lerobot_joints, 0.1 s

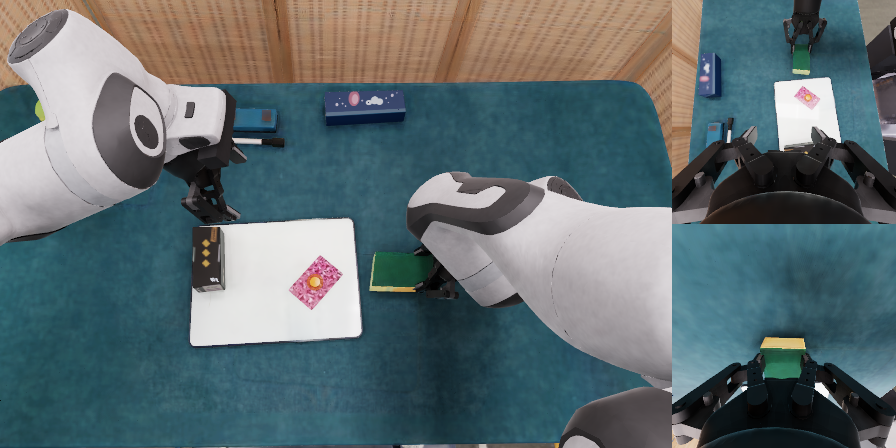R joints 3 20 2 -139 50 152 3, 458 -169 26, -1 38 -93, -100 -2 1, 50. L joints -7 3 2 -130 -30 132 60, 520 134 209, 1 -37 -93, -100 -1 0, 85. Camera 213 -19 857, 37 0 -93, 4 -100 1
{"right_j1.pos": 3.5, "right_j2.pos": 19.9, "right_j3.pos": 2.1, "right_j4.pos": -139.5, "right_j5.pos": 50.0, "right_j6.pos": 151.5, "right_j7.pos": 3.2, "right_grip.pos": 59, "left_j1.pos": -7.3, "left_j2.pos": 3.3, "left_j3.pos": 2.0, "left_j4.pos": -130.2, "left_j5.pos": -30.3, "left_j6.pos": 131.9, "left_j7.pos": 59.7, "left_grip.pos": 100}

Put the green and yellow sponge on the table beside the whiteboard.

{"right_j1.pos": 3.4, "right_j2.pos": 19.8, "right_j3.pos": 2.2, "right_j4.pos": -139.5, "right_j5.pos": 50.0, "right_j6.pos": 151.6, "right_j7.pos": 3.2, "right_grip.pos": 21, "left_j1.pos": -7.3, "left_j2.pos": 3.4, "left_j3.pos": 2.0, "left_j4.pos": -130.2, "left_j5.pos": -30.3, "left_j6.pos": 131.9, "left_j7.pos": 59.7, "left_grip.pos": 100}
